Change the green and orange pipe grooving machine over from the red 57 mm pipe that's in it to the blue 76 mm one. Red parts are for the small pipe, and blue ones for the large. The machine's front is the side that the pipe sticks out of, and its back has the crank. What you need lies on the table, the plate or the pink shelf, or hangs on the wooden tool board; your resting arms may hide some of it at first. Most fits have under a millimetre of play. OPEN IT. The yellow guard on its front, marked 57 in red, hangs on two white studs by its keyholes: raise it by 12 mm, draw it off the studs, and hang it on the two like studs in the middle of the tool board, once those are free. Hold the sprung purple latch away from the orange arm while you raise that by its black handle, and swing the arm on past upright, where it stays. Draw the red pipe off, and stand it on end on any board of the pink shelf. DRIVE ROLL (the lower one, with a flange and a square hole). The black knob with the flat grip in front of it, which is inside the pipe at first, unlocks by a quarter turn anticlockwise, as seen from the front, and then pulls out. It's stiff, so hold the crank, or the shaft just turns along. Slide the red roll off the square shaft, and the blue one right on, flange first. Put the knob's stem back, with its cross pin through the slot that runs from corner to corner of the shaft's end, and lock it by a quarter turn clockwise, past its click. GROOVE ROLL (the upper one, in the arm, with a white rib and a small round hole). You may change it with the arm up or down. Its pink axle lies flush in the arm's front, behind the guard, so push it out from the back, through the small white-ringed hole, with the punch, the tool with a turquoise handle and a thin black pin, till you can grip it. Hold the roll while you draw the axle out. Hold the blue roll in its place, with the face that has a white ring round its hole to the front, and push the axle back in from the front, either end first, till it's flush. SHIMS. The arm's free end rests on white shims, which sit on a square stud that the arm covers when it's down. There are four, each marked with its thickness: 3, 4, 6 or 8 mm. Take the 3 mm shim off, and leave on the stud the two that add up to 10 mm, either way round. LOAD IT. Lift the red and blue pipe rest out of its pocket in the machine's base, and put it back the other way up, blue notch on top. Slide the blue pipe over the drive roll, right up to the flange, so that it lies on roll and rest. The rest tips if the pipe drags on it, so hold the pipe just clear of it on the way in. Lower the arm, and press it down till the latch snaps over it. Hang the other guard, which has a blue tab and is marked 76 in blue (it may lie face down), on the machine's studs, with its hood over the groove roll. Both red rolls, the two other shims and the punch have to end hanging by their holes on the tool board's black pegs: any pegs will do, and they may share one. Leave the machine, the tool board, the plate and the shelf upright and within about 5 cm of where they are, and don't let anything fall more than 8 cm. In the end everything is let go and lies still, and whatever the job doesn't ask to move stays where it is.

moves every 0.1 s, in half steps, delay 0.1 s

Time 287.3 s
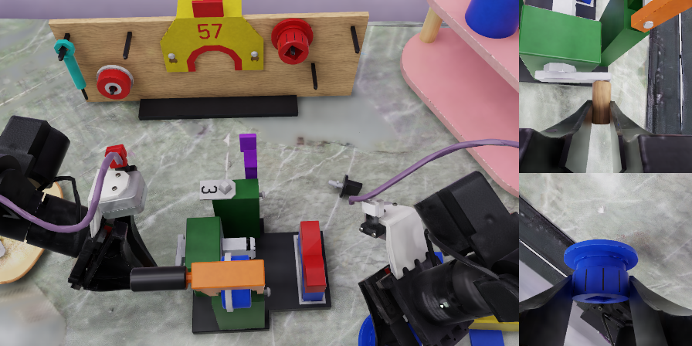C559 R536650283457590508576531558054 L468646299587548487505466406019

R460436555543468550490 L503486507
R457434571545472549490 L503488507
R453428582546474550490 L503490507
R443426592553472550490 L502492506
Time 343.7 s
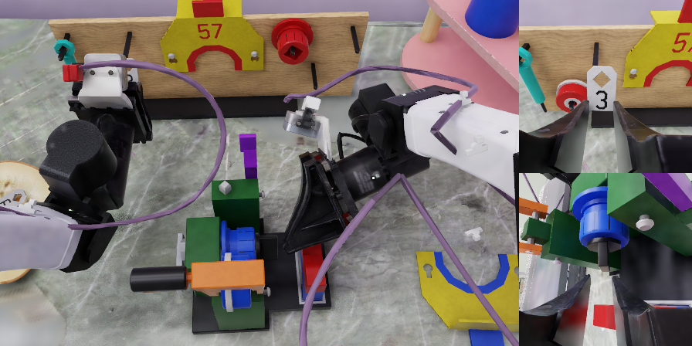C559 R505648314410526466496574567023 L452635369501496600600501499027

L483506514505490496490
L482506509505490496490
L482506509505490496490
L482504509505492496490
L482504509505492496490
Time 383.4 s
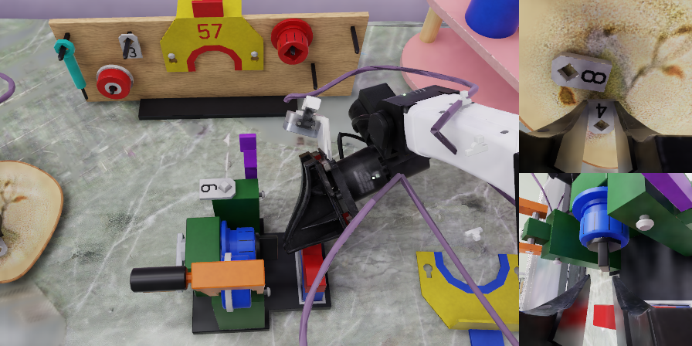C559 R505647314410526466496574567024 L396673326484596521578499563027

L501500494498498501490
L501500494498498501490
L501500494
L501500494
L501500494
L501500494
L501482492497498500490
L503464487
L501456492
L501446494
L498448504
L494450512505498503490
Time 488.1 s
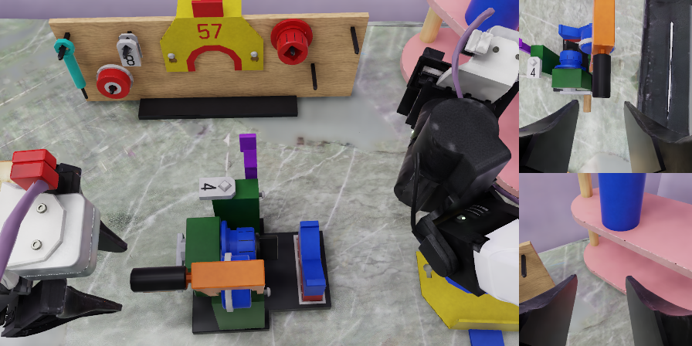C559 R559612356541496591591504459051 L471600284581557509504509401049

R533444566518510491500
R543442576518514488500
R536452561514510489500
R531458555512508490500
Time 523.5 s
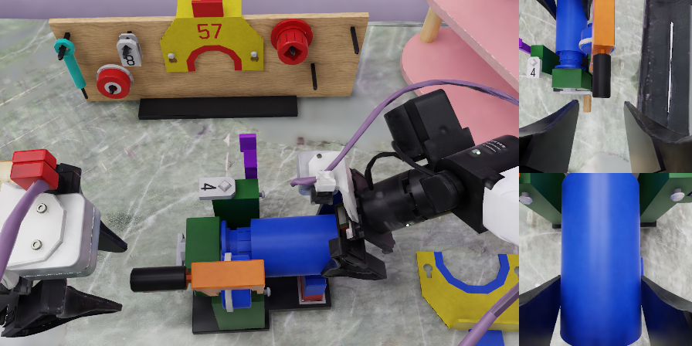C559 R516647312422563497497500600076 L471600284581557509504509401048

R479504515
R477504516
R476502514501502502490
R476500514
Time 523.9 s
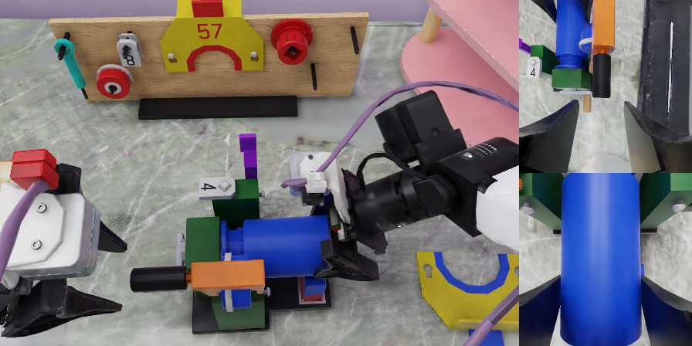C559 R514647311422563497497500600076 L471600284581557509504509401048

R476498514503502503490
R476500512
R476500509503498503490
R479502506
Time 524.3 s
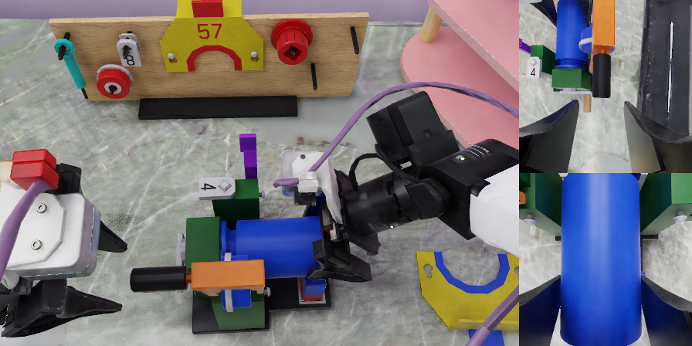C559 R512647311422562497497501600076 L471600284581557509504509401048

R483502508
R486502511
R489502512
R489504512
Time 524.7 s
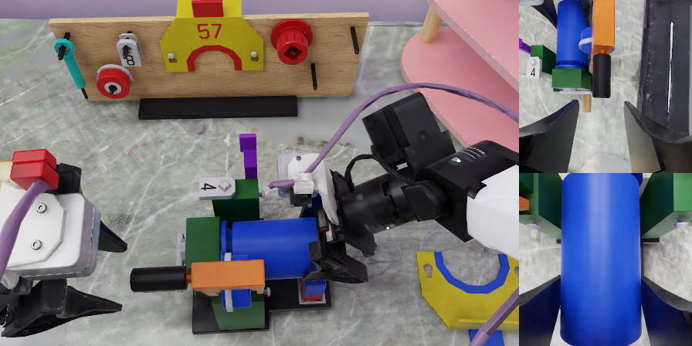C559 R511647310422562496496501600076 L471600284581557509504509401048

R489504512
R489504512
R490502510
R493500508
R495496507
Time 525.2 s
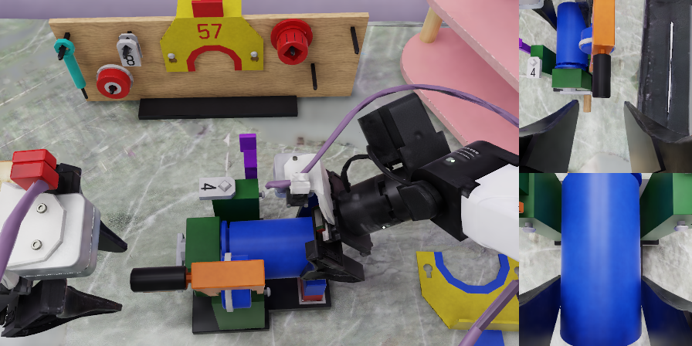C559 R510648311421562496496501600076 L471600284581557509504509401048

R498496504
hold
hold
hold
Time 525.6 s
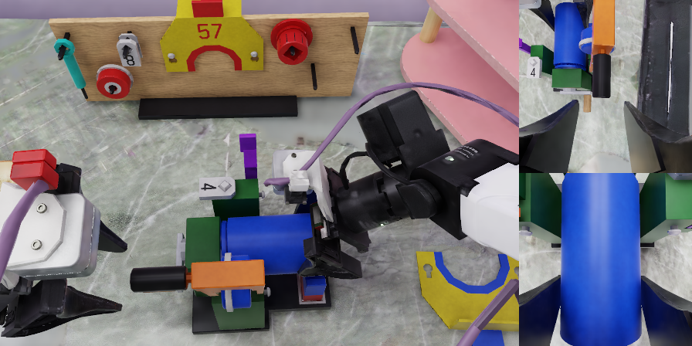C559 R509647312421561497496499600076 L471600284581557509504509401048

hold
R500508500498500501490
R497512503499500506490
R497516503499500506490
R500520500
R504524492
R505522491
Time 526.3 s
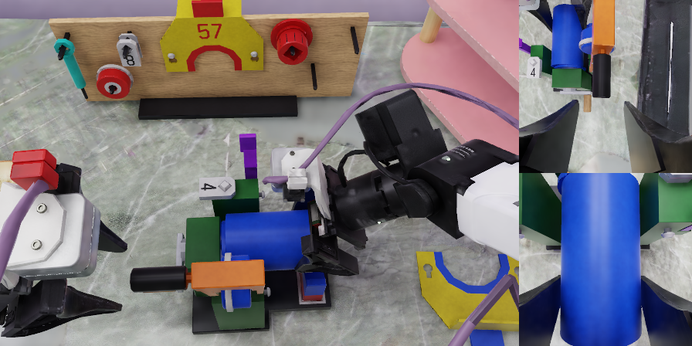C559 R508648313420560498496498600076 L471600284581557509504509401048

R504520489
R506518488494500502490
R506518488494500502490
R506518488494500502490
R506518488494500502490
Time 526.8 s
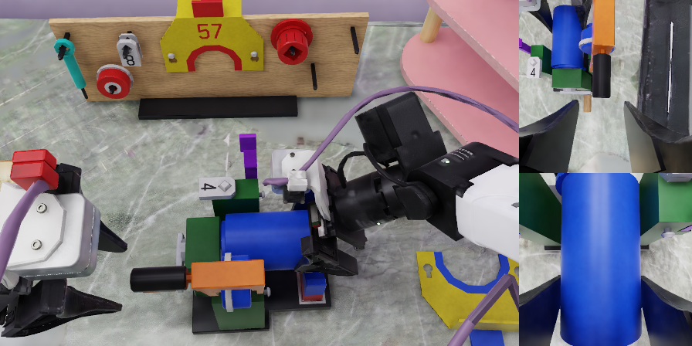C559 R508648314420560499496497600076 L471600284581557509504509401048

R503514487494498502490
R502508490
R501502494
hold
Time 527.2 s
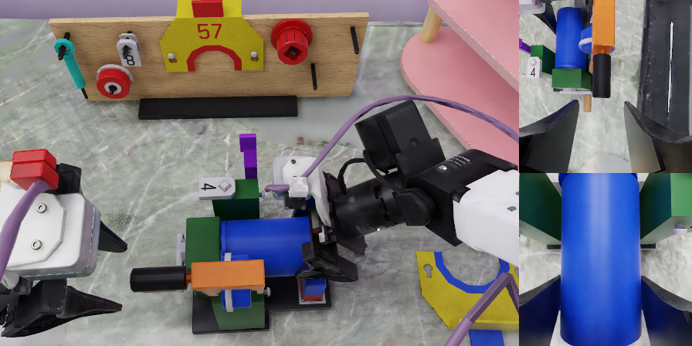C559 R508650312420560497496499600076 L471600284581557509504509401048

hold
hold
hold
hold
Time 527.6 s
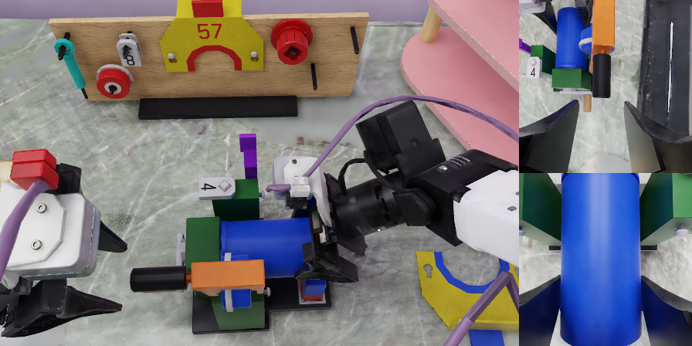C559 R508650312419559497496500600076 L471600284581557509504509401048

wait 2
R496502498
R491504495500500497490
R489504496
R489504496
R492502499
R492504499
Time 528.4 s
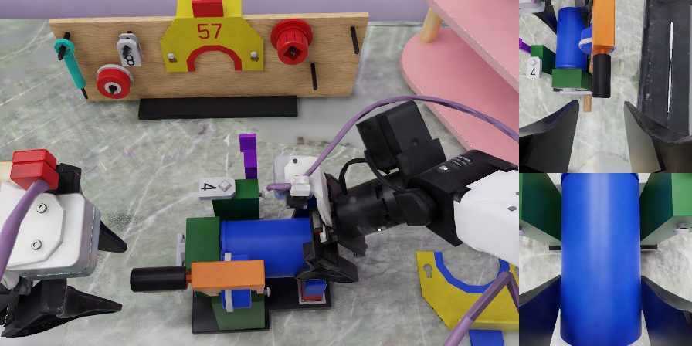C559 R508650312419559497496500600076 L471600284581557509504509401048

R494504499
R494504499
R494504499
R494504499
R500500500500500500490
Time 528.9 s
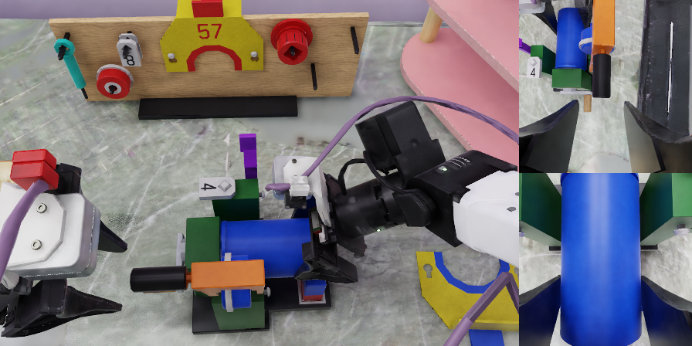C559 R508650312420559497496500600076 L471600284581557509504509401048

R500500500
hold
hold
R500500500500500500514 L510506512502496499500
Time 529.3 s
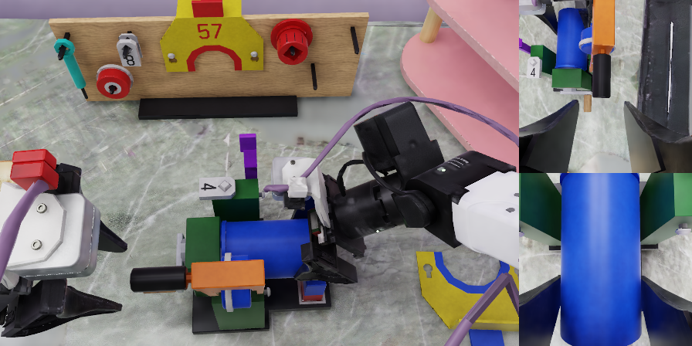C559 R508651312420560497497500600076 L471600284581557509504509401048

R500498500500500500512 L522512524506490498500
R500498500500500500511 L531520526506490498500
R503502497 L539526523504492499500
R518482491495500497500 L537520511503496497500
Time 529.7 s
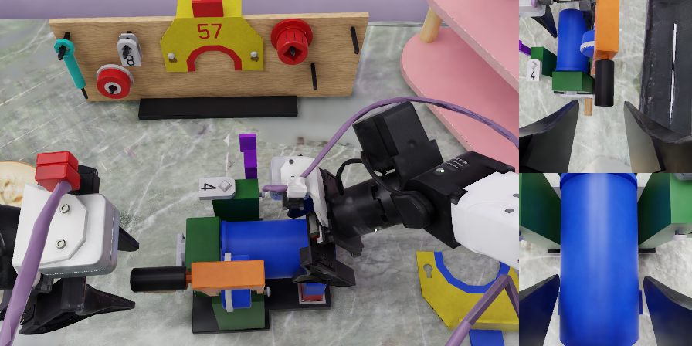C559 R507650312419559497496499600086 L474602285581558510505509401048

R529462485492498496500 L538520503502500499500
R536442487492500496500 L527514501
R536422494 L517508505
R538416503502504499500 L509504511502494499500
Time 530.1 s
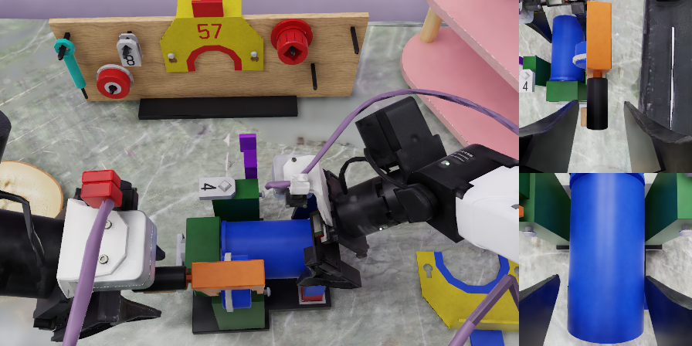C559 R509649310420560494495503600086 L478605284581557508503509400048

R538420505503506497500 L506504511
R554442500498520494500 L503506507
R572460493494536489500 L503506507
R585476481489548486500 L502506506
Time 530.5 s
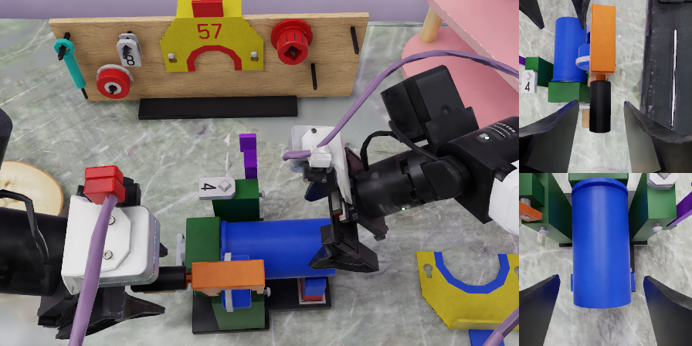C559 R513636312419558499500501600086 L479605285582557509505509401048

R591494473486558483500 L503502503
R592514467482562481500
R593528469479566481500
R593532471479568481500
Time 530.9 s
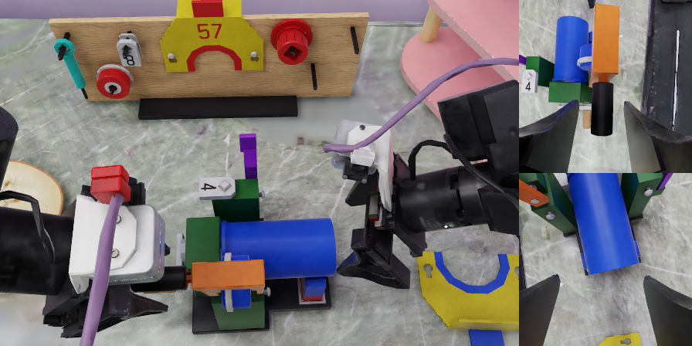C559 R522632309421560513518502598086 L479605285581557510506510401048

R592532474479570481500
R594536473481570479500
R594538470481570479500
R596544469481568479500
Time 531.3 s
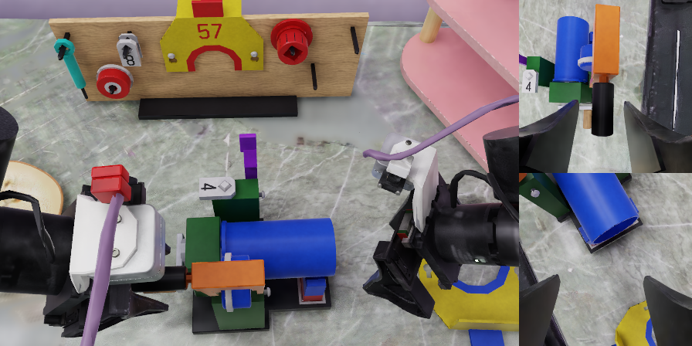C559 R533635304432565532548507587086 L479605285581557510506510401048

R597546471481568479500
R597548471481568479500
R597550471482566481500
R596550469482566481500
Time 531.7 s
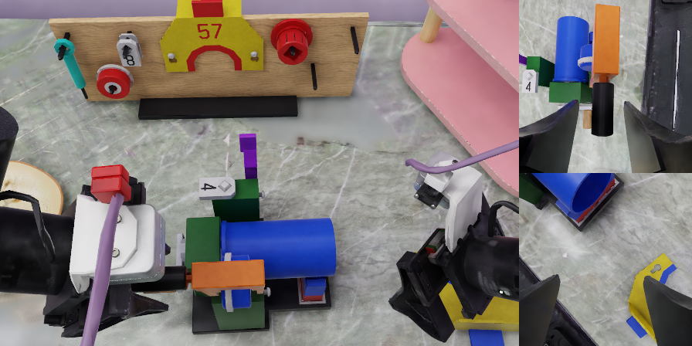C559 R543639300446570546570509571086 L479605285581557510506510401048

R596552469482566481500
R594554467484564480500
R594556467485564481500
R596556469486564480500
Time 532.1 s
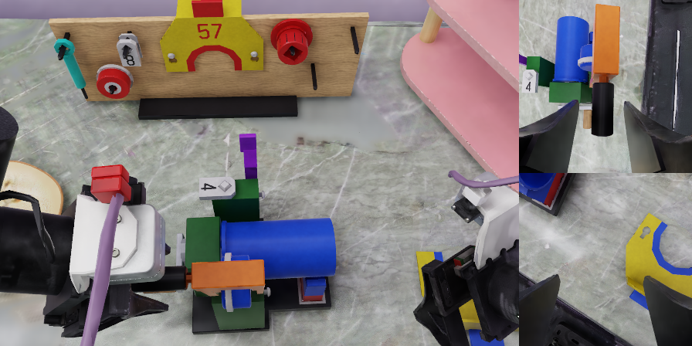C559 R554644296462575555587508549086 L479605285581557510506510401048

R595554472488564482500
R591552473489562483500
R587552474489558483500
R572544475490548485500
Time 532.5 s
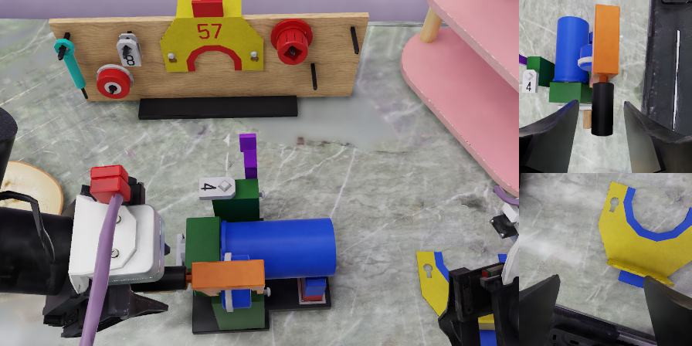C559 R564650293480577561597506524086 L479605285582557510506510401048

R559540478490538485500
R551538480490532488500
R546536481491528489500
R543532483491524489500
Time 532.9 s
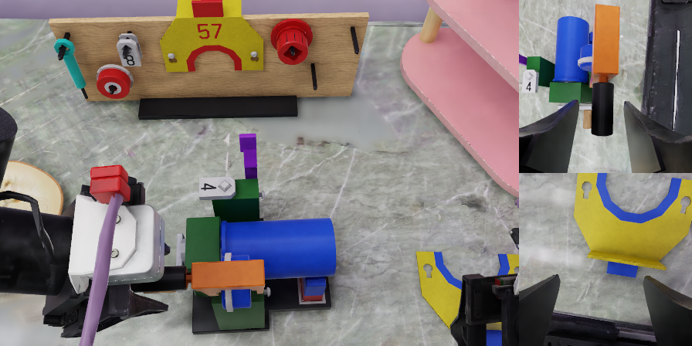C559 R569656291490579561599504510086 L479605285582557510506510401048

R538526487494522489500
R537524488494518489500
R535522490496518488500
R537520491497520490500
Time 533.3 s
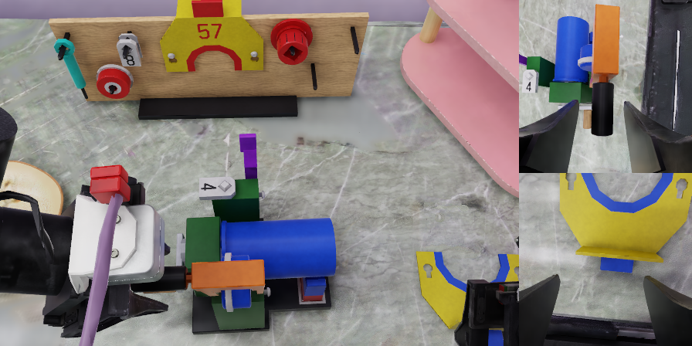C559 R571659290494580559600504505086 L479605285582557510506510401048

R532516492497516490500
R530512496497514490500
R527508499498512488500
R524506498500510490500
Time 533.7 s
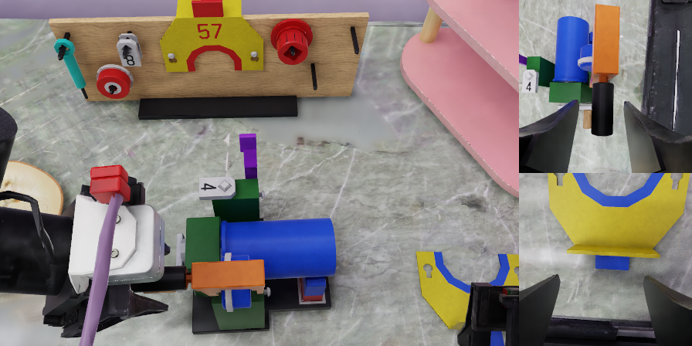C559 R573661289496581559600504501086 L479605285582557510506510401048

R524506498498510488500
R524506498500510490500
R522504498498510491500
R516502497499506493500
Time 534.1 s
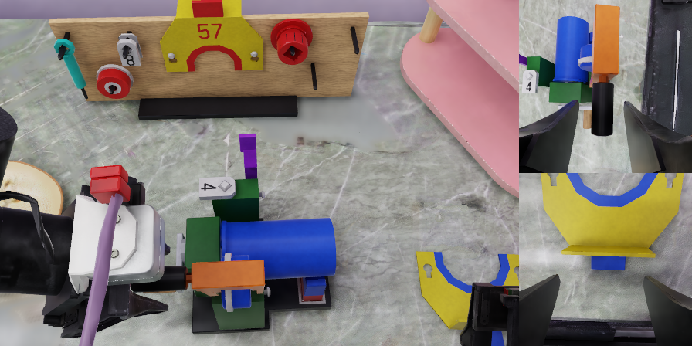C559 R574661289498581559600502499086 L479605285582557510506510401048

R510500500
R504500499
hold
hold
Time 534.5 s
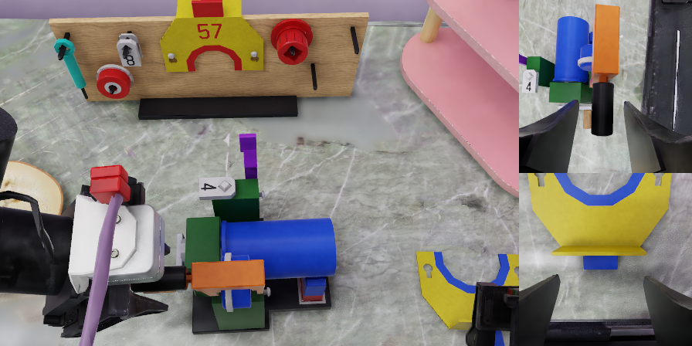C559 R576662289503581558600499496086 L479605285582557510506510401048

hold
hold
L500500500500500500460
L500500500500500500460
L500500500500500500473
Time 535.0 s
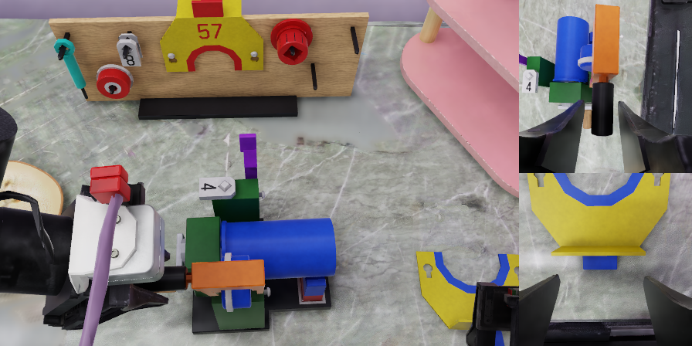C559 R576661289503581558600499496086 L479605285582557510506510401037

L498500501500500500490
L498500501500500500490
L500500500500500500490
hold
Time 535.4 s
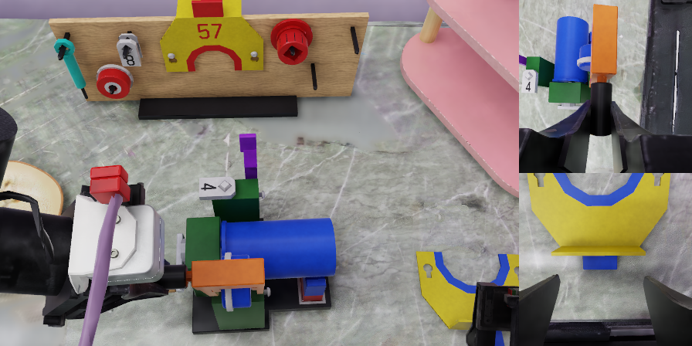C559 R576662289503581558600499496086 L479605285582557510506510401020

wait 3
L499496514497506500490
L499490527493512498490
L500490554493512498490
L498488574496508498490
L501496581500508497490
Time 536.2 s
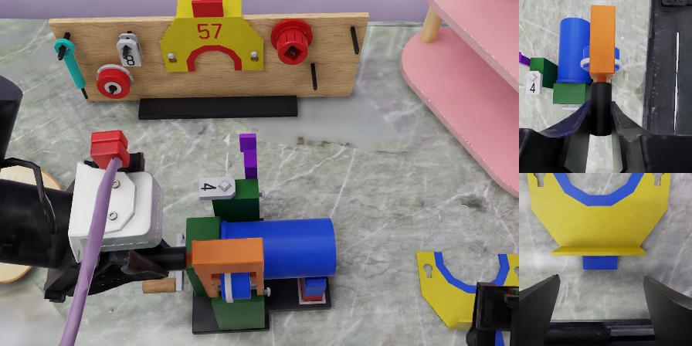C559 R576662289503581558600499496086 L479604291582556507505506400020

L503502583502506496490
L501512581499506496490
L502518578496506495490
L503528577496506495490
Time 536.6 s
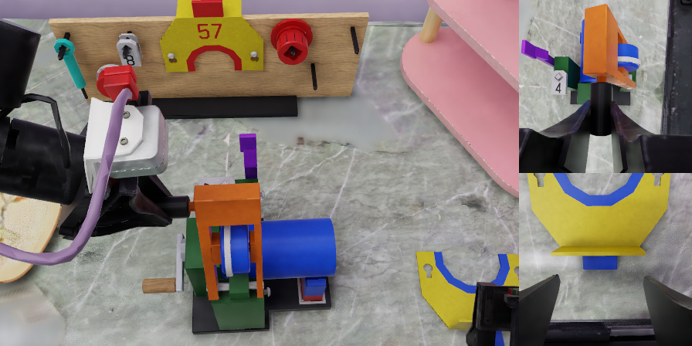C559 R576662289503581558600499496086 L478606304582556507505506400020

L503532574496504495490
L505520550499504496490
L506522539497504497490
L504520533
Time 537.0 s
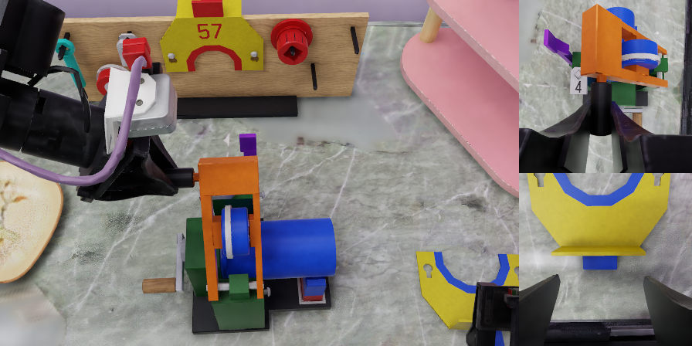C559 R576662289503581558600499496086 L478613315582556506505503400020

L504522533496502495490
L504516527496502495490
L505514522496502495490
L503514516495502497490
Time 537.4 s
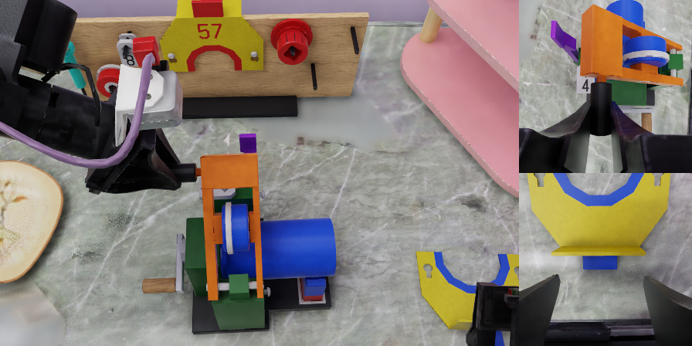C559 R576662289503581558600499496086 L477617319582557504505501400020

L503514516
L501516514496500498490
L502514512496500498490
L500514510496500498490
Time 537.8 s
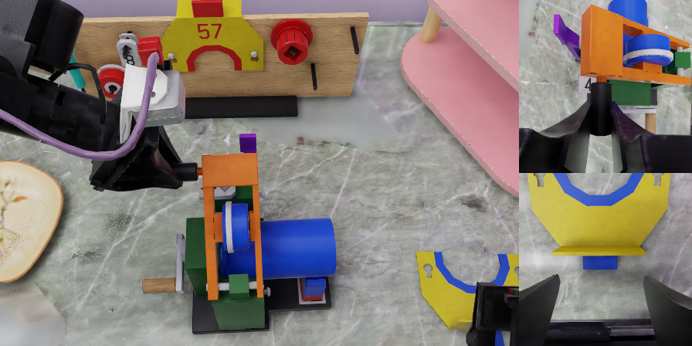C559 R576662289503581558600499496086 L477620321582558503505499400020

L500518513494500499490
L500520513493500498490
L500516510
L499508506
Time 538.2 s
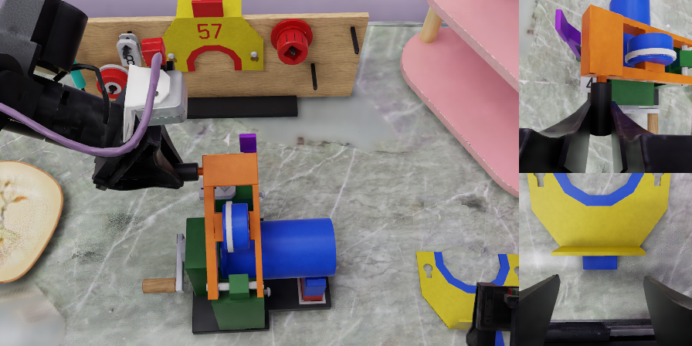C559 R576662289503581558600499496086 L477622322581558503505498400020

L500504503
L500502503
L500502503
L500504503
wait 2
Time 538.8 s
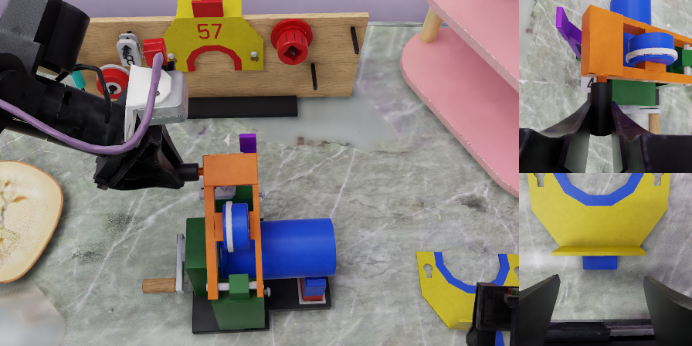C559 R576662289503581558600499496086 L477623322581558502505497400020

hold
hold
L500496500
L500496500
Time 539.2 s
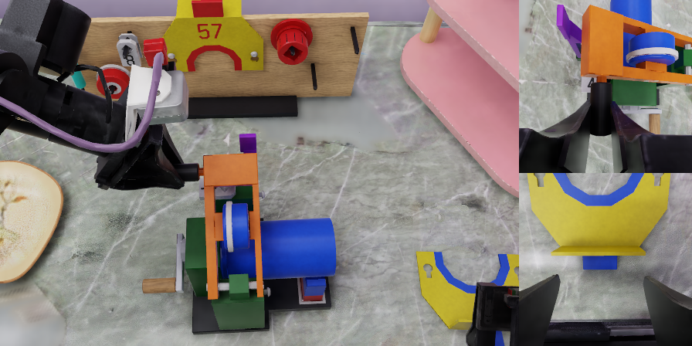C559 R576662289503581558600499496086 L477623322582558502505496400020

hold
hold
hold
hold
